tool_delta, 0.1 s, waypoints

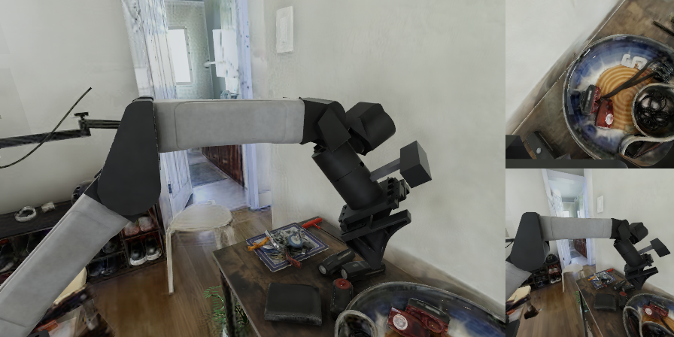R 185 291 378, 56 80 -21, -45 8 -89, 54. Camera 438, -2 33 94, 100 6 0

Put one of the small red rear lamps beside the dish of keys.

R481512537493495500501
